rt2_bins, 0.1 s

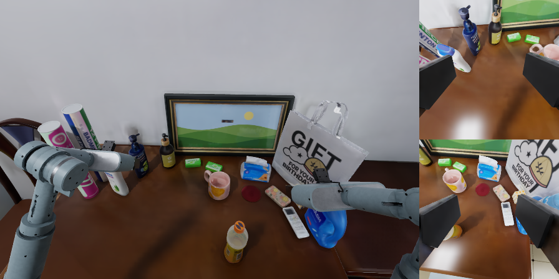R 596 -264 337, 64 6 -77, 9 -100 0, 73. L 695 275 336, 66 -5 -75, -8 -100 0, 88. Base. Head 0 40. Camera 257 0 802, 77 0 -64, 1 -100 1

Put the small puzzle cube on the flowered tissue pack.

0 128 128 128 128 128 128 44 128 128 128 128 128 128 1 132 128 128 128 128
